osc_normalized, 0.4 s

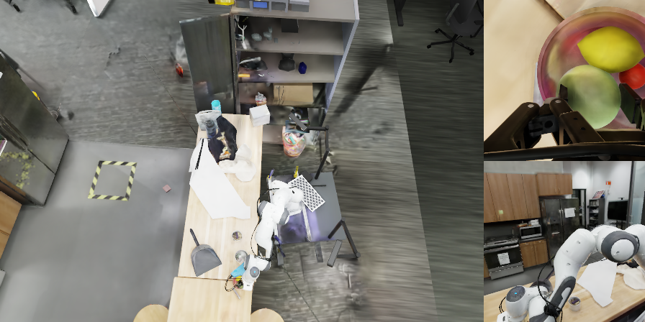R 401 568 49, 27 4 -96, -81 -54 -24, 53. Camera 425 956 2787, -5 -46 -89, -99 11 -1

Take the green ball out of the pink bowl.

[-0.013, 0.001, 0.330, 0.002, 0.010, -0.049, 0.71]
